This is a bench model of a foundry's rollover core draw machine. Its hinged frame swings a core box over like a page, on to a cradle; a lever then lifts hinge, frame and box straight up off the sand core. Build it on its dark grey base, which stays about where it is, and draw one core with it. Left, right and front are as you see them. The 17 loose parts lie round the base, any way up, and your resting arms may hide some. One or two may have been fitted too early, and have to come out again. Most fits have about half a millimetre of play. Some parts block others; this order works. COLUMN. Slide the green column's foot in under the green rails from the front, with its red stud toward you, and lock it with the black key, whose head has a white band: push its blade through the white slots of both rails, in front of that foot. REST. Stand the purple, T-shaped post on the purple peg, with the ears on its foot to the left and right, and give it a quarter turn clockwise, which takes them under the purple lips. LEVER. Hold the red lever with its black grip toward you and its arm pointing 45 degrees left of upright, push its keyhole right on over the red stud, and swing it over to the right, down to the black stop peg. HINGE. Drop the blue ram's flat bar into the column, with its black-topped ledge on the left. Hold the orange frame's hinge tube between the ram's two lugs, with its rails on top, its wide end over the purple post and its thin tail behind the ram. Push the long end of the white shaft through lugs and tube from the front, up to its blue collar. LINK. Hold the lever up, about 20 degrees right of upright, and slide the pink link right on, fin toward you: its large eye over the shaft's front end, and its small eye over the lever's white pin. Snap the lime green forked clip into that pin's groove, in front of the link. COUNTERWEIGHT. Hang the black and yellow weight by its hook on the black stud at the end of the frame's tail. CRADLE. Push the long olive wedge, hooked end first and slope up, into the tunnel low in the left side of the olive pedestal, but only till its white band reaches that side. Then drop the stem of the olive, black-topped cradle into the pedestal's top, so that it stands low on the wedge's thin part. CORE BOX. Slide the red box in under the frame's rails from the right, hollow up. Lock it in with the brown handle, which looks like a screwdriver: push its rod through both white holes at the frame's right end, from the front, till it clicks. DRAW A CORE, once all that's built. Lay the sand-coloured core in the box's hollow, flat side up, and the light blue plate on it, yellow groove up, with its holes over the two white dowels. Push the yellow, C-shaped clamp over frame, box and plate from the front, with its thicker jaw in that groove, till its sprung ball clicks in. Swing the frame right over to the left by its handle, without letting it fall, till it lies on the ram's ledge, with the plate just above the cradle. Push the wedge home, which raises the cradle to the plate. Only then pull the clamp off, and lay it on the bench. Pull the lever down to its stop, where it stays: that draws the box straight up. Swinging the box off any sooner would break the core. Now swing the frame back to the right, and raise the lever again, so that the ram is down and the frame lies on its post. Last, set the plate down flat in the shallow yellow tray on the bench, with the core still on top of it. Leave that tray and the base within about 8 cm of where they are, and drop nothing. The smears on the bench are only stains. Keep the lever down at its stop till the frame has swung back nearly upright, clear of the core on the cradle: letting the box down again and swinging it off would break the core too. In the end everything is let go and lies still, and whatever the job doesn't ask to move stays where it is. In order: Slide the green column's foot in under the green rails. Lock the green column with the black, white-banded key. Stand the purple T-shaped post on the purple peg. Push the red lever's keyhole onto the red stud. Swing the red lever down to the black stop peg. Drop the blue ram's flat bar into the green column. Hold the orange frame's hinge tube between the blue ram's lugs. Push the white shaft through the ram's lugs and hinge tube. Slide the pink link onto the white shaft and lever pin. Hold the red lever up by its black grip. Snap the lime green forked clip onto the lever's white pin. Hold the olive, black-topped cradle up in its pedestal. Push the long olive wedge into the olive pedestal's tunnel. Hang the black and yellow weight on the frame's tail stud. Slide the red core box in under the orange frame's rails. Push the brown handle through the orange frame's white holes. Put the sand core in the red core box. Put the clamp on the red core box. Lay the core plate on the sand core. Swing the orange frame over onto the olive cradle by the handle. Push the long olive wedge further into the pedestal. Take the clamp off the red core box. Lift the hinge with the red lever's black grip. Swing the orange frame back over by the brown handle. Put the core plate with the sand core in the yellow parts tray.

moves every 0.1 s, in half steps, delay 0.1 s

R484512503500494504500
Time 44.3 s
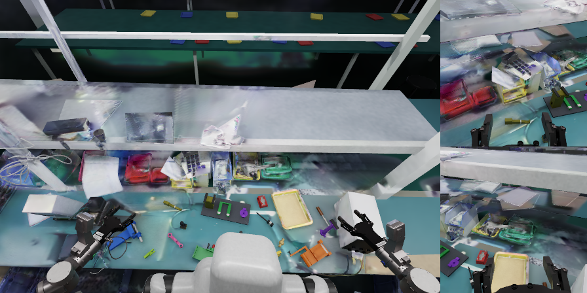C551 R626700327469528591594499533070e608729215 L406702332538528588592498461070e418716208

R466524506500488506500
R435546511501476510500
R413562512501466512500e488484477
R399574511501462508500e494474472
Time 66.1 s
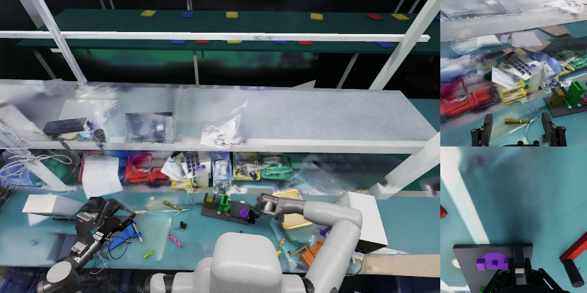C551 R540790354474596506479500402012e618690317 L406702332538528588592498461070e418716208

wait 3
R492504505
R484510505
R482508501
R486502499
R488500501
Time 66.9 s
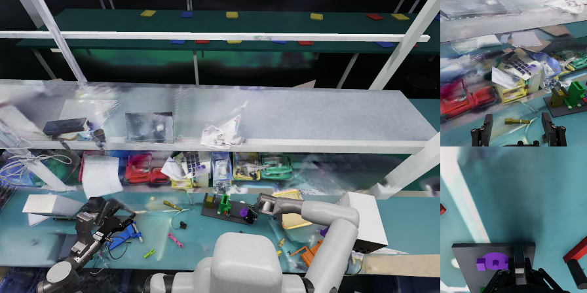C551 R538792355474596506479501402012e616691318 L406702332538528588592498461070e418716208

R488500501
R486500501
R482498501
R488498501
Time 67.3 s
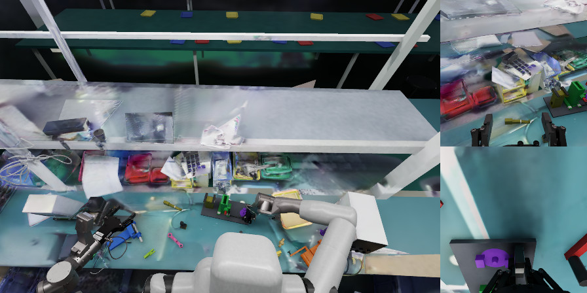C551 R535792356474596506479501402012e615692319 L406702332538528588592498461070e418716208

R494500500
hold
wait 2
R486498503
R476498506
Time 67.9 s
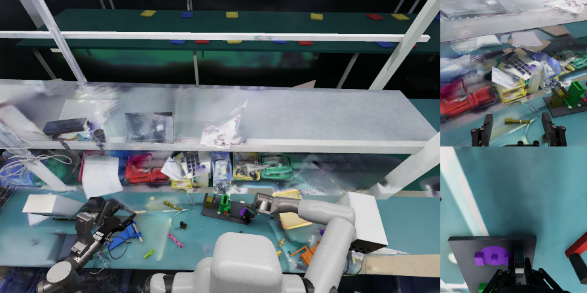C551 R534792356474596506478500402012e613693320 L406702332538528588592498461070e418716208

R466500506
R462500507
R460498507
R462498507
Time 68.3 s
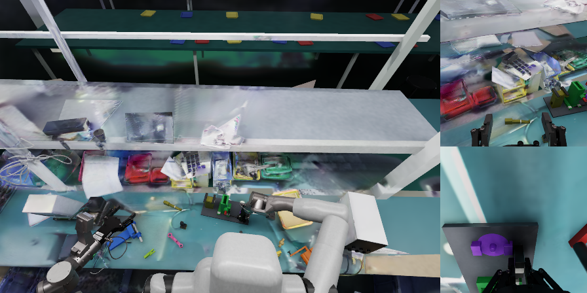C551 R527792358474596506478501402012e608694323 L406702332538528588592498461070e418716208

R468500506
R472500506e473490516
R474498504e475486514
R476498506
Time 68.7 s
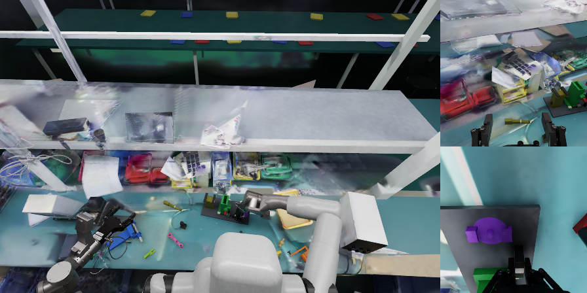C551 R521792359474596506478500402012e603694326 L406702332538528588592498461070e418716208

R478498504
R478498504
R486498501
R494498500
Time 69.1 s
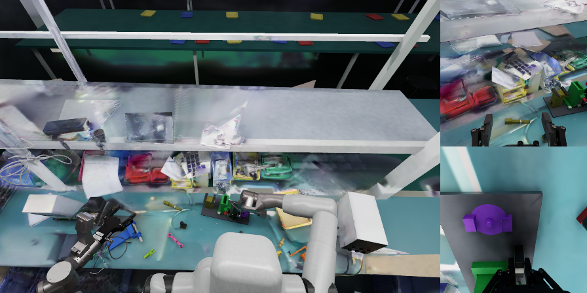C551 R518792359475597506479501402012e600693327 L406702332538528588592498461070e418716208

R498500500
R500500500
Re496486502
Re496486502
hold
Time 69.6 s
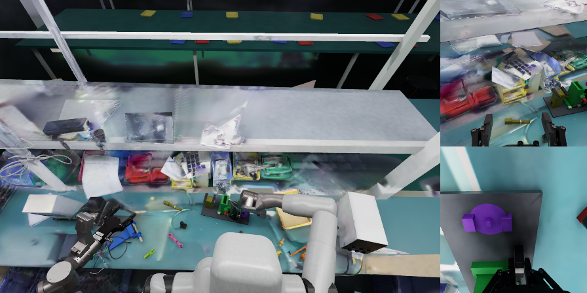C551 R518792359474596506478500402012e600693328 L406702332538528588592498461070e418716208

hold
hold
R500500498500500500514
R500500500500500500510
R500500500500500500508
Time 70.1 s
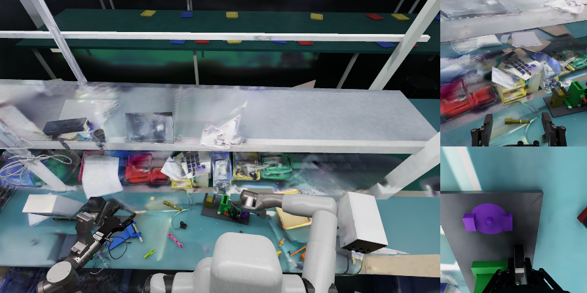C551 R518792360474596506478501402021e599692328 L406702332538528588592498461070e418716208

hold
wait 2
R506480498
R510462497
R519448517496512504500
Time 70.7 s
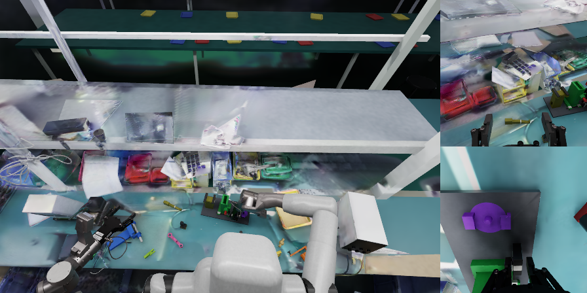C551 R519789359475597506479500402021e601691327 L406702332538528588592498461070e418716208

R525442536493526511500
R532456560489542517500
R537470572486552523500e537502479
R545480565484556525500e542508475
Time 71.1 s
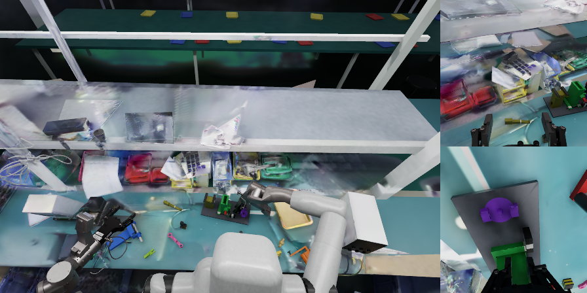C551 R523779368464593505455487412021e608689323 L406702332538528588592498461070e418716208

R552480559486554523500
R555480548486554525500
R557480542486554527500
R562480532486554527505
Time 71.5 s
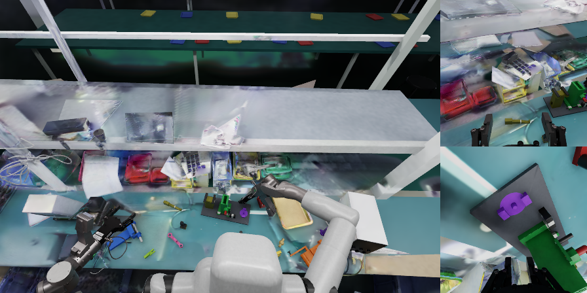C551 R533775377450586511429468437021e618692316 L406702332538528588592498461070e418716208

R566478523486554527505
R567478511486552529505
R569478507486552529500
R574478499486552529500
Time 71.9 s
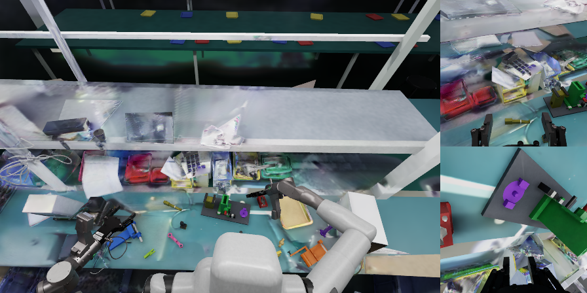C551 R545770381440576524421447471026e629694304 L406702332538528588592498461070e418716208

R574476495486550529500
R577474487484550531500
R579472482484548531500
R583472476484548531500e535500403
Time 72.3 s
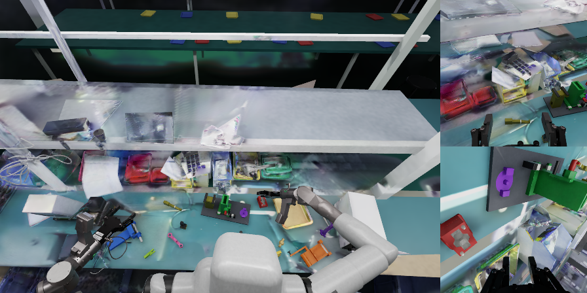C551 R559764379435565539431428505027e638694287 L406702332538528588592498461070e418716208

R584472474482548531500e529496402
R586474468480548533506
R586476466480546533506
R588474462480546533505
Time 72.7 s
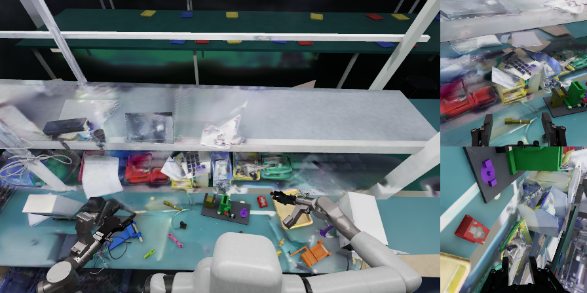C551 R575757374435554553459416535031e643692269 L406702332538528588592498461070e418716208

R591474458480546533500
R593476451480544533500
R595476451478542536500
R593478447477542538500
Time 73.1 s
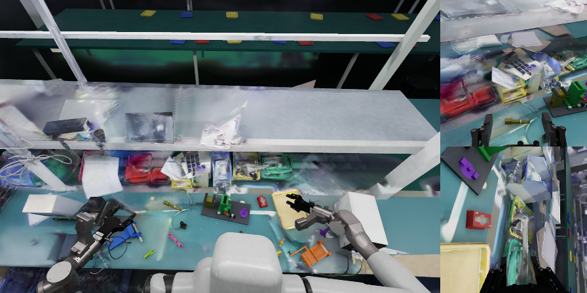C551 R593751366441547566496417556033e643685252 L406702332538528588592498461070e418716208

R593480447476542536500
R588484446477540538506e480446443
R586486446479540538506e479442455
R592496441474538536505
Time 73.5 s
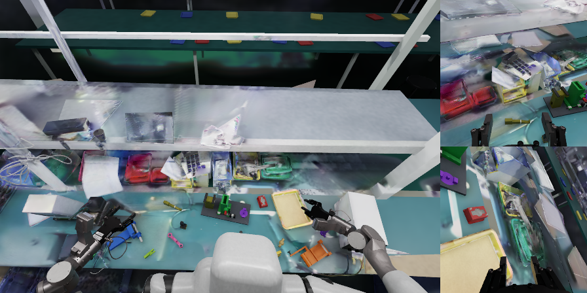C551 R611746356449542575537432563037e639677239 L406702332538528588592498461070e418716208

R594498437475538538500
R592502441475538538500
R586508442475538538500
R582516442475538538500
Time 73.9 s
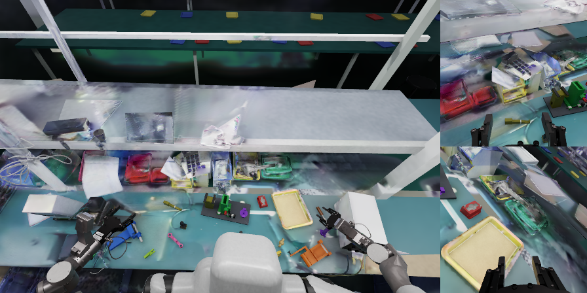C551 R628745345458542580571459558039e636669233 L406702332538528588592498461070e418716208

R580524440472536536500e488460503
R568534447472536534500e493466513
R557544452472534532500
R536540463480524523500
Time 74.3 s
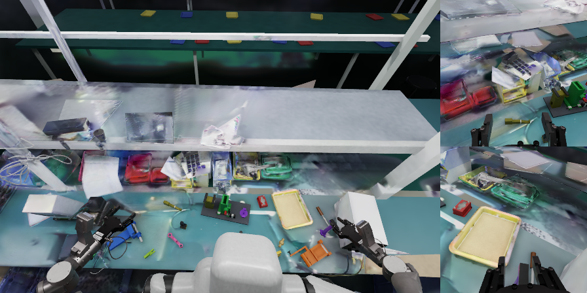C551 R641751335467547582591492541039e634664233 L406702332538528588592498461070e418716208

R526530474485516515500
R513516487492508507500
R506506496
hold
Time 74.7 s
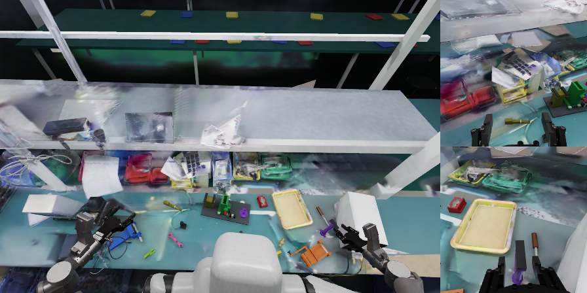C551 R644755332470550581594500535039e634664234 L406702332538528588592498461070e418716208

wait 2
R497510514
R494520530
R489528545
R488530551
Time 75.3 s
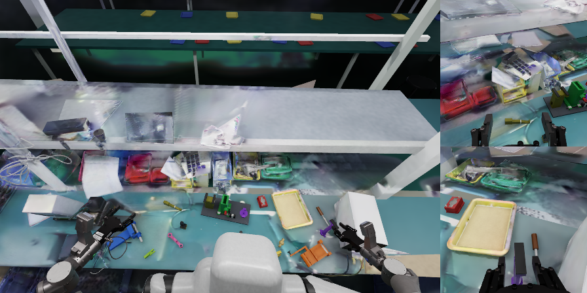C551 R643759337470550581594500535039e636666236 L406702332538528588592498461070e418716208

R485526547
R487520539
R494510523500500500462e508506522
R497502508500500500462e503498512
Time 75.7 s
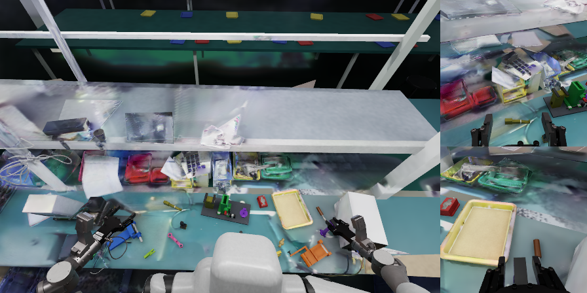C551 R641763345470550581594500535027e639670241 L406702332538528588592498461070e418716208

R502500500500500500474
R502500500500500500484
R502500500500500500484
R502500500500500500484
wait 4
R500480500
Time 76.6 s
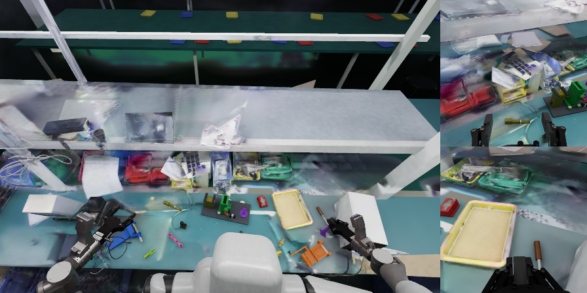C551 R641763345470550581594500535018e639669241 L406702332538528588592498461070e418716208

R500460500
R470442508500496500490
R441436516500492500490
R401446523498482502490
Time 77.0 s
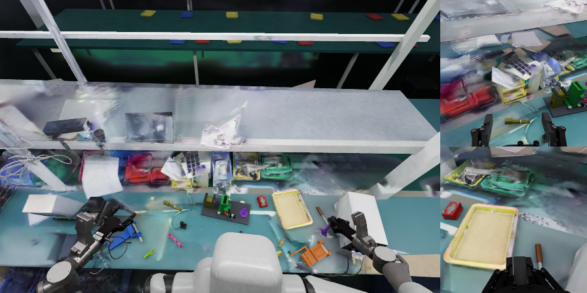C551 R636755345468551579593501537018e637666239 L406702332538528588592498461070e418716208

R382462526496476502490
R370472527496470502490e505496518
R368476527496466502490e512504529
R365486525494462502490
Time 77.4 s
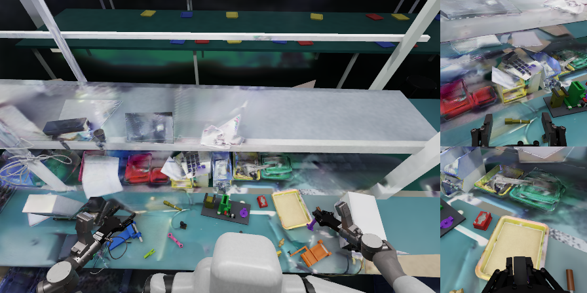C551 R612749351453554570584504554018e637666241 L406702332538528588592498461070e418716208

R365488525494460502490
R366490527496460502490
R366490527498458502490
R363494526500456502490
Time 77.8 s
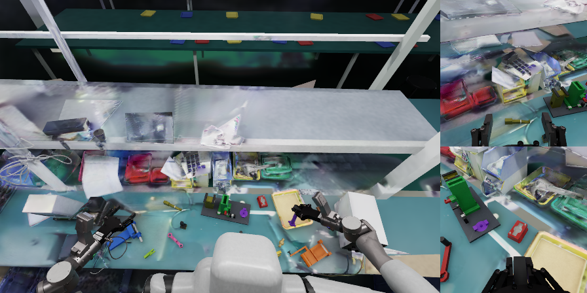C551 R585748355435557551565508575018e641676251 L406702332538528588592498461070e418716208

R368496529502458502490
R368500531504458504490
R368500531506460504490
R370504531508464503490
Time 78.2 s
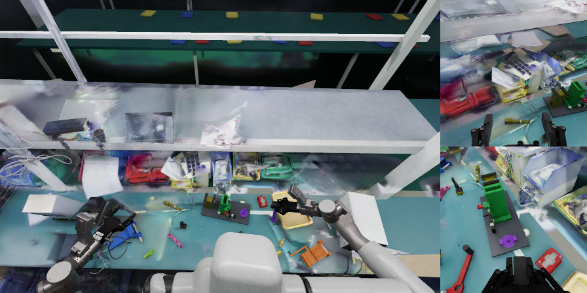C551 R560751360423557530541508591018e642695268 L406702332538528588592498461070e418716208

R368506529510466503490e457614595
R378512527510474505490e449604580
R383516524511484509490
R415518516507492508490
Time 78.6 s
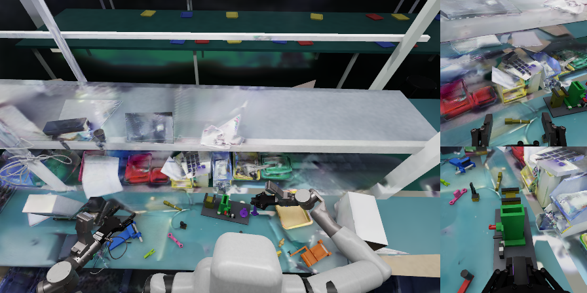C551 R536754366417553519523501597018e635713283 L406702332538528588592498461070e418716208

R438512508505496508490
R472504506
R490502501
hold
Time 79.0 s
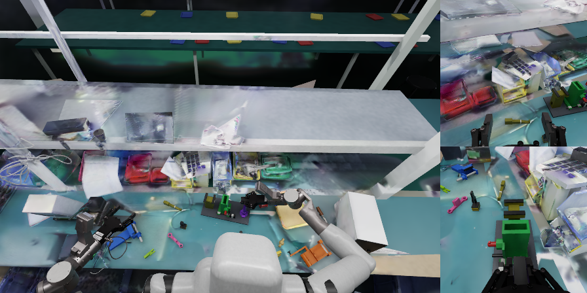C551 R528756367415550519522500598018e631719288 L406702332538528588592498461070e418716208

hold
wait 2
R504504496500500504490
R508512493503500508490
R510518497
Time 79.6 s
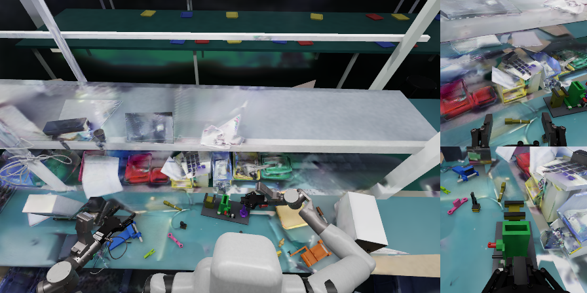C551 R528756366414547519521499598018e631719287 L406702332538528588592498461070e418716208

R508514501
R504508502
R502510500
R500514500
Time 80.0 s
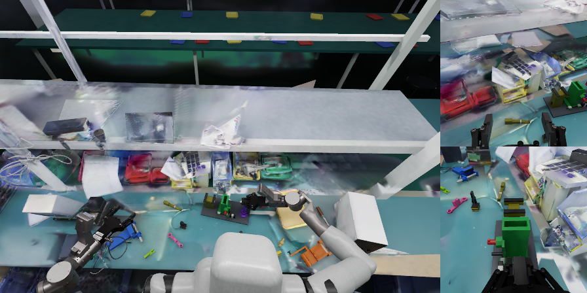C551 R529758366414546519522500598018e631719286 L406702332538528588592498461070e418716208

R500514500
R500510500
R500504500
hold
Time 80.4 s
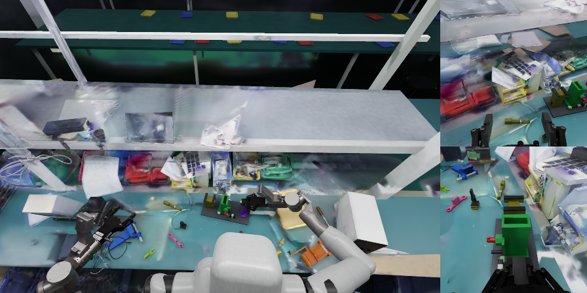C551 R529760366414547519522500598018e631720286 L406702332538528588592498461070e418716208

hold
R502500502500510500490
R502500504500522500490
R506500504500540500490
R508500505500554500490
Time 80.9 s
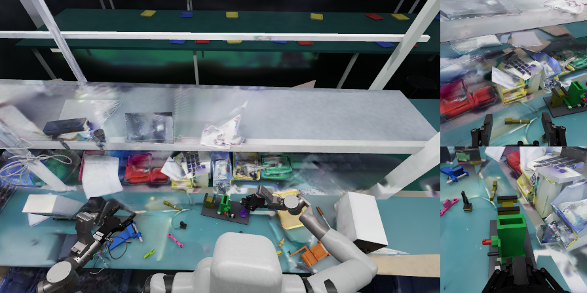C551 R529760368418546534538500592018e632720282 L406702332538528588592498461070e418716208

R508500503500558500490
R508502501498560500490
R506502500498562500490e474556466
R504500500500560500490e452584471
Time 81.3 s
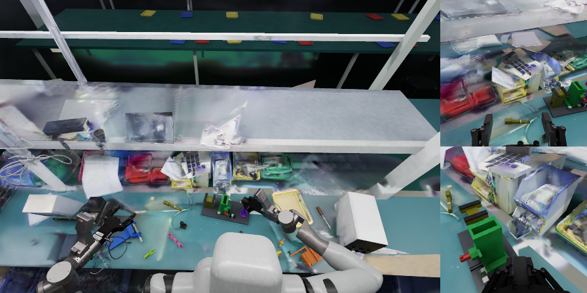C551 R532760371442546567575499566018e630726275 L406702332538528588592498461070e418716208

R504500498498562502490
R504500496498562502490
R502500496498562504490
R500500496500562504490
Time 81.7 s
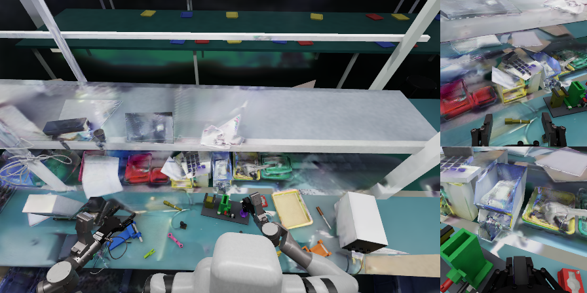C551 R536760372480546586597498524018e613744271 L406702332538528588592498461070e418716208

R498502496500558504490
R498502498498556504490e335568469
R496502498498542504490e357548462
R498504496496530504490
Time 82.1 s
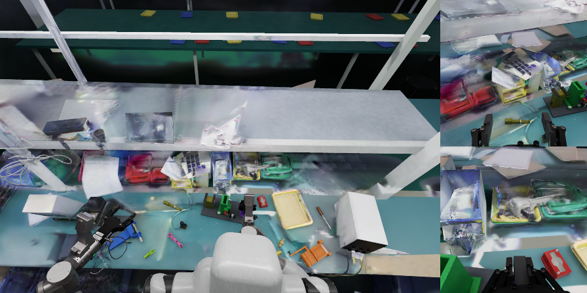C551 R537760371514545588599499485018e589757268 L406702332538528588592498461070e418716208

R498504498498514502490
Re477504492
Re489502491
hold
